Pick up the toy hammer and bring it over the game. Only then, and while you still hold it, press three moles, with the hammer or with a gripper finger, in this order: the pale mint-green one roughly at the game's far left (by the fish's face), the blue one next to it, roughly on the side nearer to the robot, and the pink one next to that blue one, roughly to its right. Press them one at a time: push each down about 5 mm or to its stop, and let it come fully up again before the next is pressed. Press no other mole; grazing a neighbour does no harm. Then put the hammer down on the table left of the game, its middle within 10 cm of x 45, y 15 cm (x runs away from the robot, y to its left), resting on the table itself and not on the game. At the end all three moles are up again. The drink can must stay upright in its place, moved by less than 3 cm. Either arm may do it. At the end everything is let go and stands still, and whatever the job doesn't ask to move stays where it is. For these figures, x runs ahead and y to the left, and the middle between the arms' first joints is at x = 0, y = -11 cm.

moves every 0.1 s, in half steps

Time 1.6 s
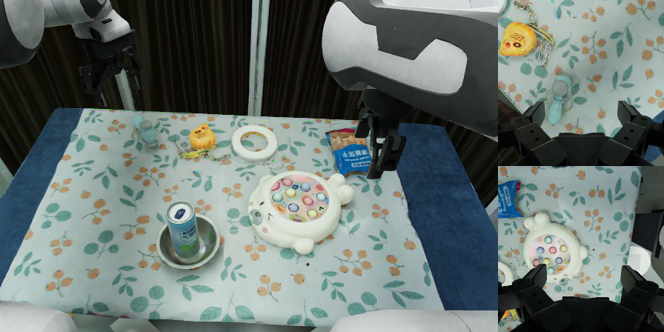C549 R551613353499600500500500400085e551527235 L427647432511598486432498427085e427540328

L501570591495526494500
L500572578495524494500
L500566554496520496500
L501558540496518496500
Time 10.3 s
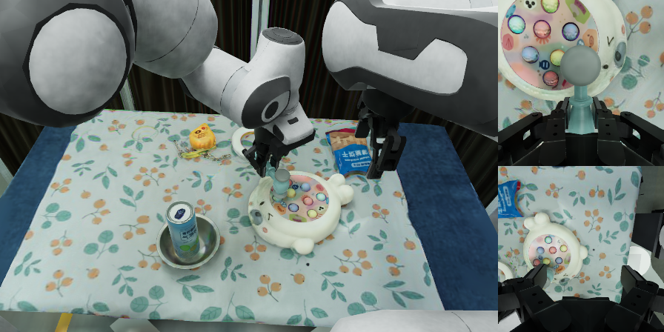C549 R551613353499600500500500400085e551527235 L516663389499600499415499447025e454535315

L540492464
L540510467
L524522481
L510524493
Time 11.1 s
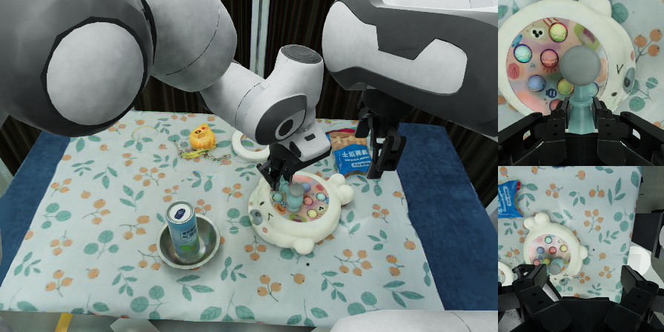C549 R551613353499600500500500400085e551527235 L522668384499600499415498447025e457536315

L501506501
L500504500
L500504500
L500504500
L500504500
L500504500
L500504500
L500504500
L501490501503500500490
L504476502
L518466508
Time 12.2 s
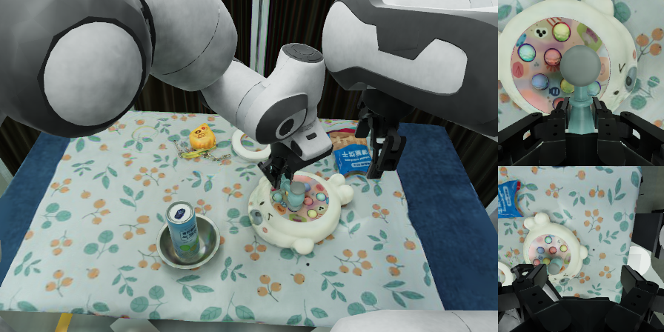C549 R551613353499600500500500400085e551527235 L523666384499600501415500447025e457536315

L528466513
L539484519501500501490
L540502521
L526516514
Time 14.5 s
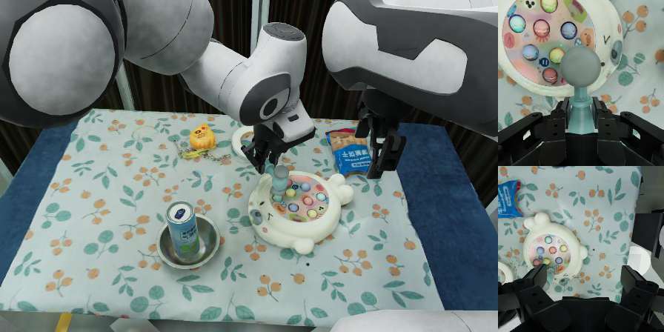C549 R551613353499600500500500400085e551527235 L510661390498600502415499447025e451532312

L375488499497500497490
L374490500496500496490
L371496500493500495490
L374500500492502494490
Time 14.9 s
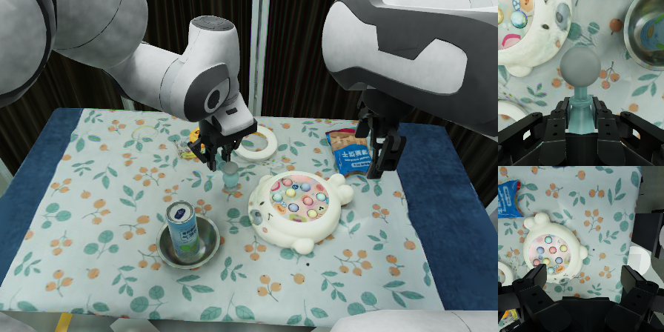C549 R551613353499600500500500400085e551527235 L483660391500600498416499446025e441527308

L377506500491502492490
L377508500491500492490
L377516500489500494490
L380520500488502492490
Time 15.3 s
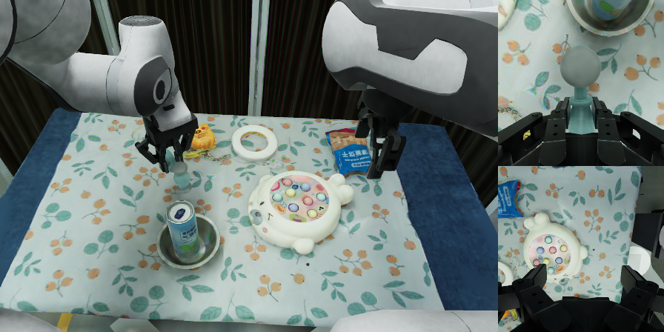C549 R551613353499600500500500400085e551527235 L456663391504599491416499446025e434527308

L385530504489502491490
L388538504491500492490
L409546503493500495490
L426548504493502495490
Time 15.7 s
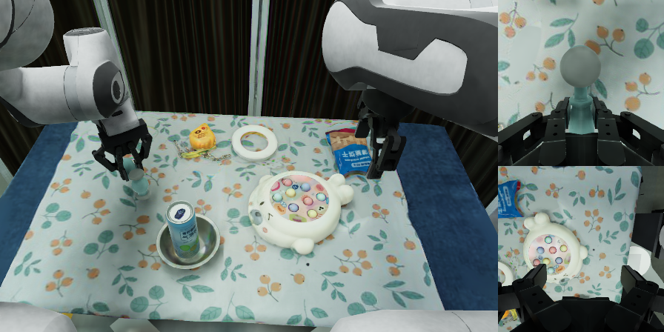C549 R551613353499600500500500400085e551527235 L434672392508598484415498447025e429530315

L455548503
L466548504
L489538502
L499528501
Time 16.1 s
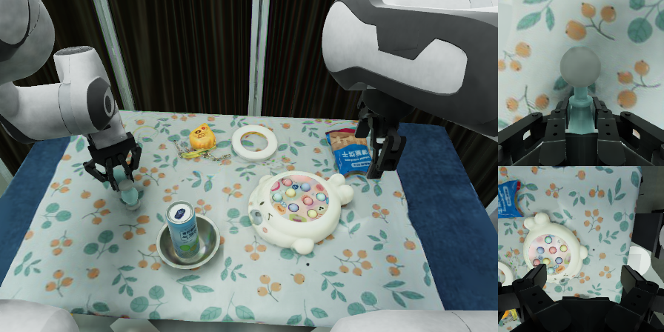C549 R551613353499600500500500400085e551527235 L427682392509598483415498447025e427534322

L503510503
hold
hold
hold
L501498501499500499530
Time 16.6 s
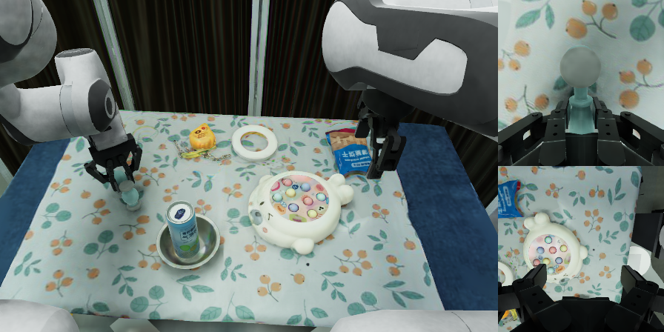C549 R551613353499600500500500400085e551527235 L427682392509598483415499447025e427535323

L501498501499500499530
L500498500499500499530
L501498499500500500521
L500484500500500500512
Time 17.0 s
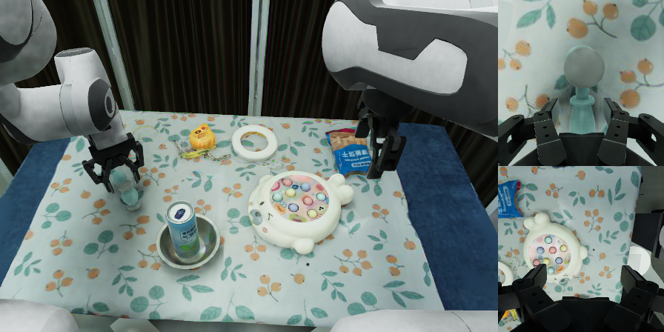C549 R551613353499600500500500400085e551527235 L428682392509598483415499447054e427534322

L497468503
L494434505
L491412508
L493400507
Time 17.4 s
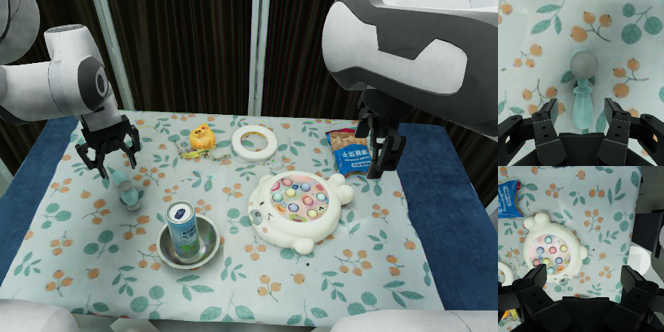C549 R551613353499600500500500400085e551527235 L427668394510598484415500447055e426530315

L494402503
L497432497
L497454497
L499486499
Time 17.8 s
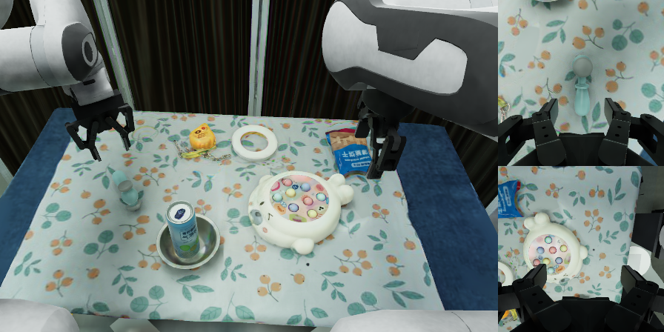C549 R551613353499600500500500400085e551527235 L427655394510598483415499447055e426526307

L497496500
hold
hold
hold
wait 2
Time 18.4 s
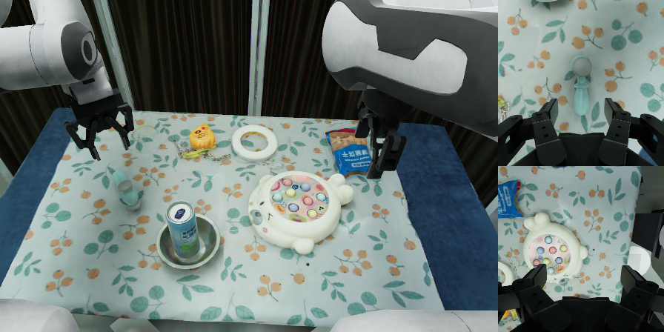C549 R551613353499600500500500400085e551527235 L426655394509598483415499447055e426525307

hold
hold
hold
hold
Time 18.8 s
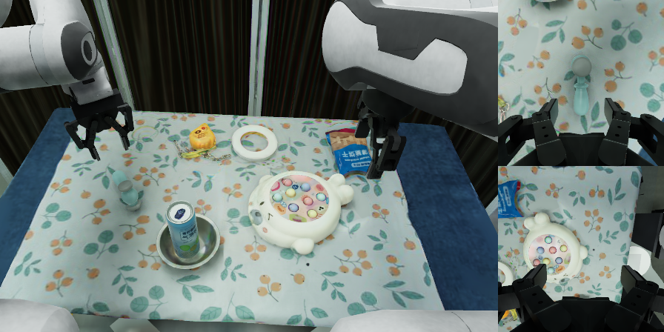C549 R551613353499600500500500400085e551527235 L426655394509598483415499447055e426525307

hold
hold
hold
hold
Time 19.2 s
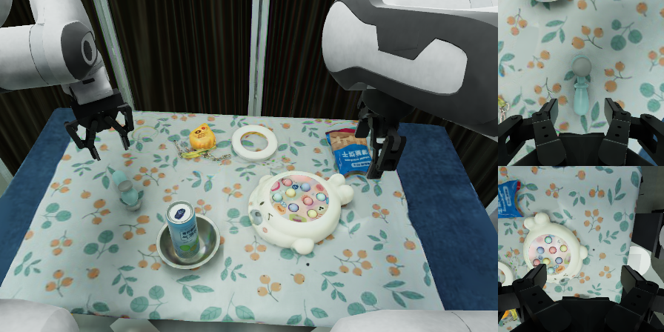C549 R551613353499600500500500400085e551527235 L426655394509598483415499447055e426525307

done
